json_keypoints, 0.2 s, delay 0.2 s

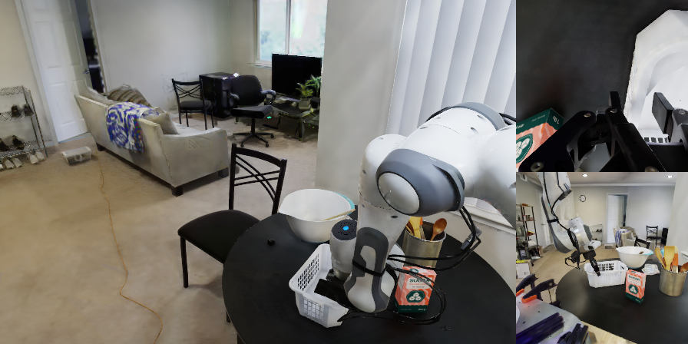R 572 43 115, 23 -28 -93, 76 65 -1, 35. Camera -114 534 904, 87 -25 -41, -28 -96 -1
{"arm": {"points": [544.4, 76.0, 226.9, 550.7, 24.7, 115.1, 592.9, 60.7, 114.7]}}

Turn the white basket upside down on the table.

{"arm": {"points": [548.3, 73.4, 213.7, 553.6, 24.1, 101.0, 595.9, 60.0, 101.0]}}
